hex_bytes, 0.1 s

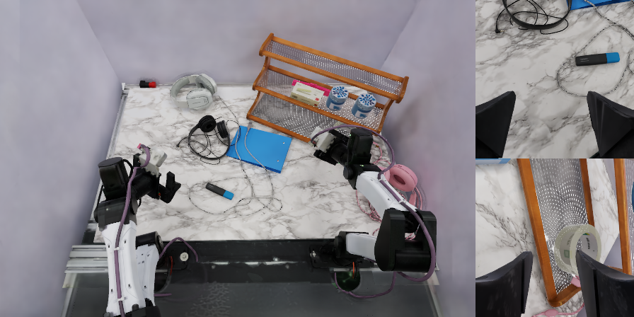R 336 834 536, -28 53 81, 48 -65 59, 50. L -216 776 372, 48 49 73, 85 -5 -53, 87. Camera 956, 0 87 49, 100 -1 0

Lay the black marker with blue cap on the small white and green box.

88877F80B84F8238236FB800800800800800800063
